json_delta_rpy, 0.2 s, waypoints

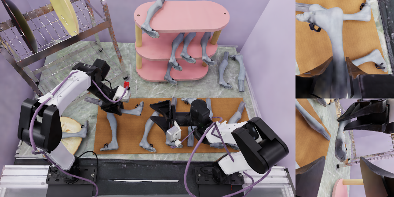R 219 -23 157, 2 100 -7, 32 6 94, 65. L 237 110 142, -23 -71 -67, -96 26 6, 23. Camera -184 19 944, 52 -2 -86, 0 -100 3

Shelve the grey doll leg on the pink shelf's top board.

{"right": {"position": {"x": 5.0, "y": 4.7, "z": 4.0}, "rotation": {"roll": 0.3, "pitch": -0.4, "yaw": -0.5}, "grip": 0.76}, "left": {"position": {"x": 1.3, "y": -4.5, "z": 10.4}, "rotation": {"roll": -2.9, "pitch": -2.0, "yaw": -1.1}, "grip": 0.00}}
